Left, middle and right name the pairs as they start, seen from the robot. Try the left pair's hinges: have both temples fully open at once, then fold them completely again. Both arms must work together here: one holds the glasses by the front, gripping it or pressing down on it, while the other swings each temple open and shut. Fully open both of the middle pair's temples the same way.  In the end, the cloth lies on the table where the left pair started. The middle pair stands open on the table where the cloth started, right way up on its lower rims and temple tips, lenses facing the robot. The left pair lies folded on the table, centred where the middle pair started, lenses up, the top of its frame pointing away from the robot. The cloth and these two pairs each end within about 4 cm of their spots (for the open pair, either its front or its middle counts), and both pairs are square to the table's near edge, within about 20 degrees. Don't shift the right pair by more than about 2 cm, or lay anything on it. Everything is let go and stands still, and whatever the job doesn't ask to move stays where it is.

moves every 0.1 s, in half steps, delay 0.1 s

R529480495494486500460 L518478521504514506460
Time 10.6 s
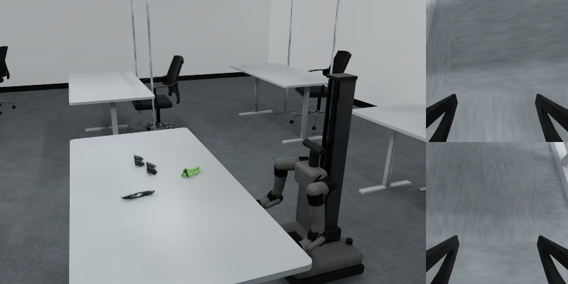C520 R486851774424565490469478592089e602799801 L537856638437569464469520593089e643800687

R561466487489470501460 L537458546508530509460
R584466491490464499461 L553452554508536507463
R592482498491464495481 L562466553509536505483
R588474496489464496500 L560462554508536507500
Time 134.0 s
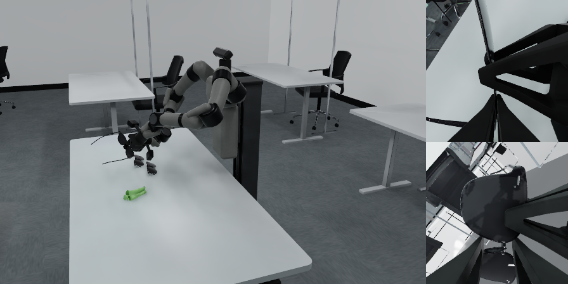C520 R391663679432497426551426456035e445623781 L398669675440572535565518574002e497607619

L497494501
L497496501
L497496501
R520500523
R540502545
R546502558501500498500
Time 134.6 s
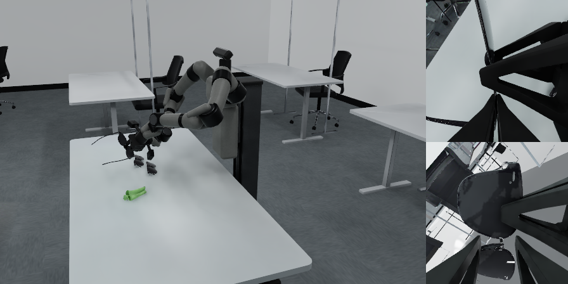C520 R393663680432496426551425457039e445622783 L398669675440572535565518574002e497608619

R527508570503506484500
R514504577503510473500
R504504556503510480500e526478549
R495502553505510479500e525474544
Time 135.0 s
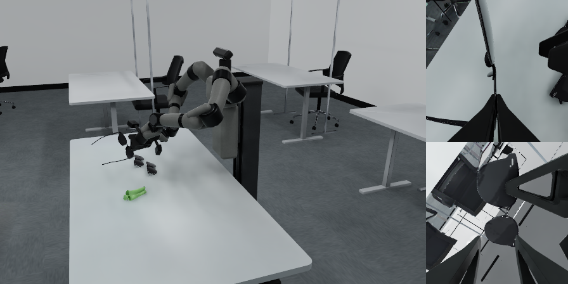C520 R398663693430504429541421455039e449617793 L398669675440572535565518574002e497608619

R495508559504512470500
R492508573504514463500
R486506578506514464500
R489496564504512470500 L530504506492506493500
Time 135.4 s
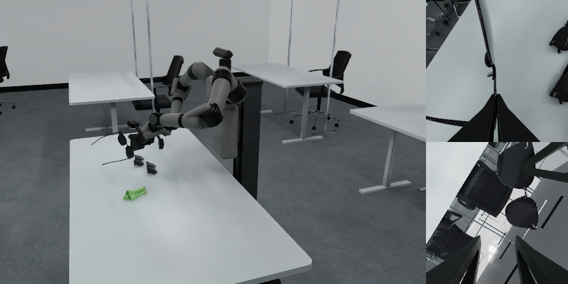C520 R398665704427521434519415452039e454610801 L398669675440572535565518574002e498607619

R489494558504512476500 L559512512486512487500
R492498548503510478500 L571512514484516486500
R492500548504510476500 L566508512483516488500
R491498552504510476500 L569510509481516487500
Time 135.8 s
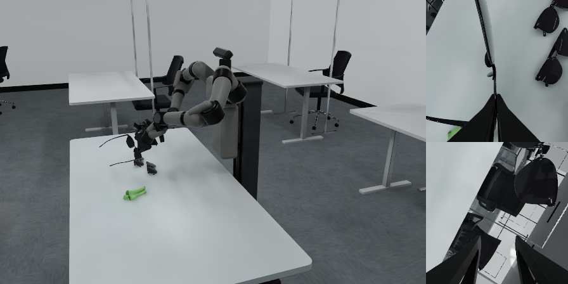C520 R397665714428534440500413450039e459600806 L409672677449580533572518567002e499604619

R492496548503508478500 L570510513484516486500
R492496550504510476500 L568508512484516486500
R493496551503510473500 L568510510481516487500
R493494546503508478500 L568510512483516488500
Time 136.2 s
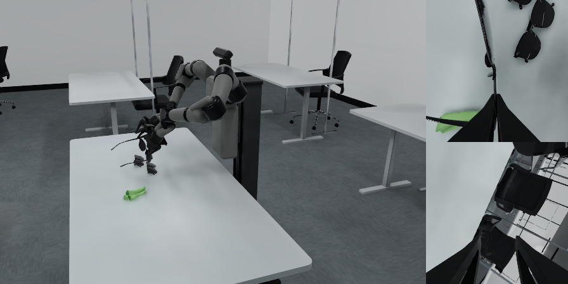C520 R396665723432547445482415450039e463593809 L422675679461588527580518557002e500600619

R492496548503508478500 L570510513484514486500
R496498549502510475500 L570508511482514485500
R494494549503510478500 L567508514483516488500
R494496549505510479500 L563508519483518488500
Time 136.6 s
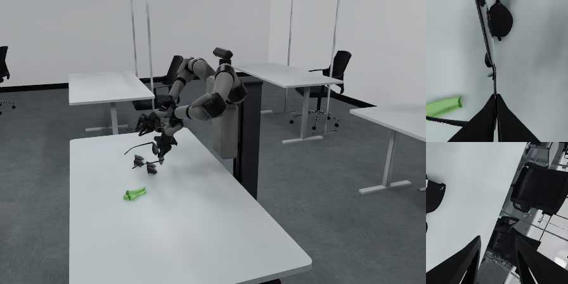C520 R396666731437559449465420451039e467585811 L437679681472594519587516547002e500597619

R493496551504510476500 L567508521484518486500
R493496552504510476500 L566508522486518487500
R489496558505510479500 L567508521486518487500
R492498554504510476500 L568508519484518486500
